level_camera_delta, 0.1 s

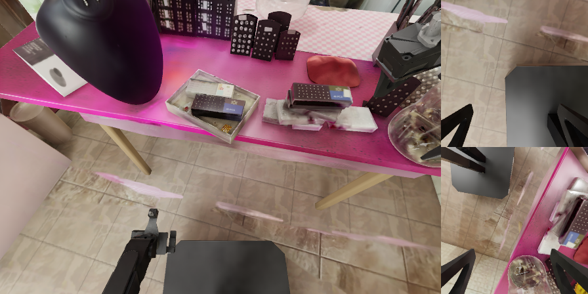R 217 182 142, -5 100 -1, -17 0 99, 90. L -224 780 67, 0 96 27, 100 0 -1, 99. Base. Camera 381, 0 87 50, 100 0 0

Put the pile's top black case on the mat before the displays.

R500500500500500500499 L500500500500500500499 B510498502
